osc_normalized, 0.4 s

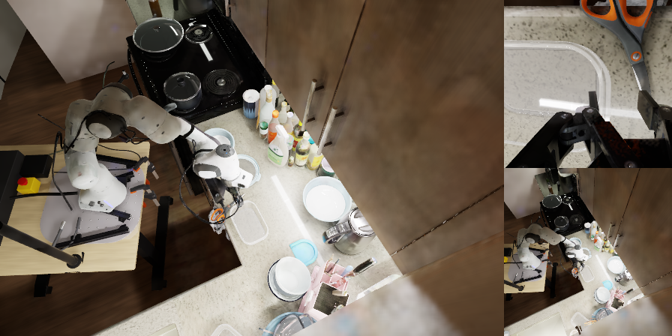R 602 -118 64, 8 -22 -97, -37 90 -23, 45. Camera 629 -678 1432, 3 47 -88, 100 -7 0

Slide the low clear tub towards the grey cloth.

[-0.004, -0.001, 0.001, 0.000, 0.000, 0.000, 0.06]
